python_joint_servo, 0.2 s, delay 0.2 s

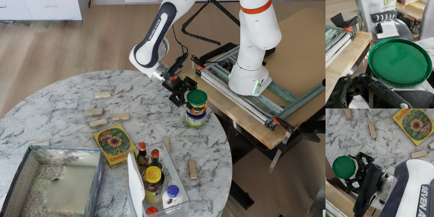R joints -28 21 1 -134 37 95 18, 324 7 120, -33 86 -40, 94 35 -3, 84. Camera 984 607 1018, -42 -54 -73, -78 62 0
arm.servo_j([-0.496, 0.374, 0.014, -2.340, 0.645, 1.657, 0.311])
arm.gripper.move(0.084)

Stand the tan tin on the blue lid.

arm.servo_j([-0.494, 0.371, 0.018, -2.365, 0.660, 1.704, 0.273])
arm.gripper.move(0.044)
